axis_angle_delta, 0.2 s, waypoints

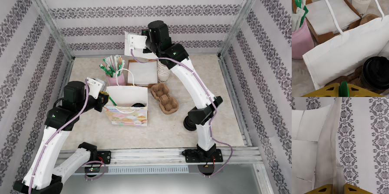R 459 8 438, 87 39 -31, 37 -9 92, 8. L 222 187 303, 67 -46 -58, -53 -85 6, 5. Camera -161 0 948, 50 1 -87, -1 -100 -1

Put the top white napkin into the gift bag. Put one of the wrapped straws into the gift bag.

right position: 0.0 0.0 0.0; rotation: 0.61 -0.77 0.18 0.2; gripper: 0.3
left position: -0.1 -0.1 -1.0; rotation: -0.23 0.23 -0.94 1.1; gripper: 0.4
